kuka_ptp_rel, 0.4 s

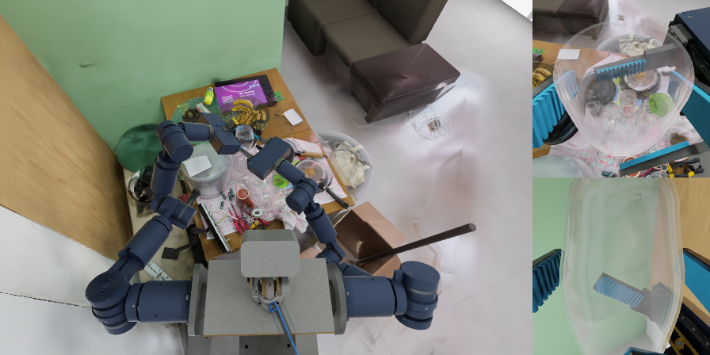R joints 135 -126 63 78 7 -43 -7, 558 70 442, 67 74 0, -74 67 0, 73. L joints -153 -107 113 -91 -35 98 3, 557 69 475, 42 -69 -59, -85 -52 0, 63. Camera -85 18 1288, 49 -3 -87, -2 -100 2

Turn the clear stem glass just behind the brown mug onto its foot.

R: PTP_REL {A1 -0.56, A2 0.12, A3 -0.11, A4 1.55, A5 -0.14, A6 -0.88, A7 0.22}
R: GRIP(92.0)
L: PTP_REL {A1 0.53, A2 0.32, A3 -0.18, A4 -0.02, A5 -0.04, A6 -0.28, A7 0.60}
L: GRIP(23.1)
